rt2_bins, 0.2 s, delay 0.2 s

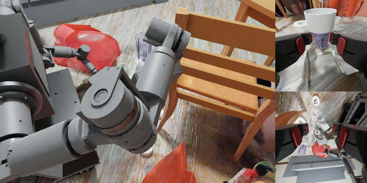R 435 -143 450, -9 38 -92, -100 -2 9, 106. L 457 150 58, 38 -81 -45, -92 -39 -7, 83. Camera 190 -667 1179, 27 60 -76, 91 -41 0

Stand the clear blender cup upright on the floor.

0 128 128 128 128 128 128 1 128 128 128 128 128 128 1
